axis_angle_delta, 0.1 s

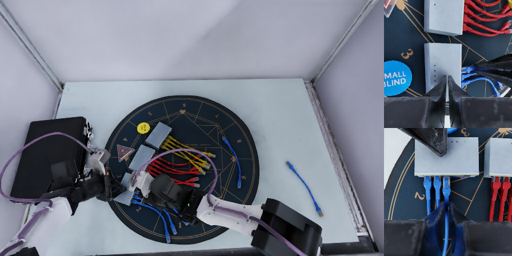R 233 181 30, 26 76 -59, 95 -32 0, 6. L 257 267 45, 49 -58 -66, -28 -81 51, 0. Camera 63 48 837, 47 -2 -88, 0 -100 2

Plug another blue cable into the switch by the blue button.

right position: 0.1 0.3 -0.1; rotation: -0.40 0.48 -0.78 0.2; gripper: 0.0
left position: -1.8 0.3 -1.5; rotation: 0.39 0.91 0.15 6.2
